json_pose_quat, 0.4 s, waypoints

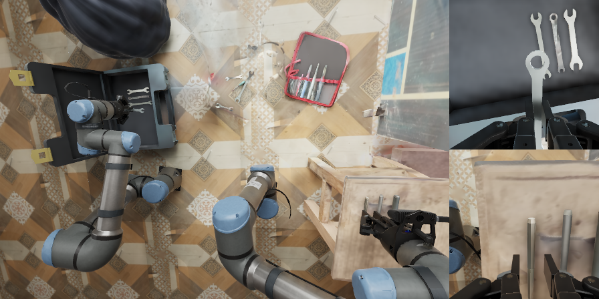R 193 -534 555, 0 0 -100, 11 -99 0, 26. L 399 422 207, 0 0 -100, 100 1 0, 10. Camera 470 -143 1175, -21 9 -97, 10 -99 -12
{"right": {"position": [0.193, -0.534, 0.555], "rotation": [0.002, 0.998, 0.055, -0.002], "gripper": 0.026}, "left": {"position": [0.399, 0.422, 0.207], "rotation": [0.001, 0.704, 0.710, 0.002], "gripper": 0.010}}

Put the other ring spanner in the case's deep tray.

{"left": {"position": [0.400, 0.459, 0.077], "rotation": [-0.002, 0.654, 0.756, 0.000], "gripper": 0.000}}
